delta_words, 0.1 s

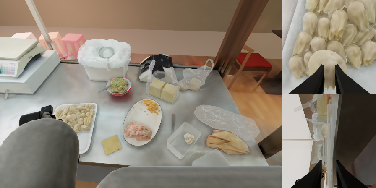R 346 675 160, -41 0 91, 0 100 -1, 20. L -412 618 353, -17 90 39, 92 1 39, 14. Base. Camera 681, 0 71 71, 100 0 0

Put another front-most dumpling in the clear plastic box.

R right 0 tipaway 0 open 1 L right 1 up 3 near 3 tipnear 1 tipleft 1 close 1 B500500500
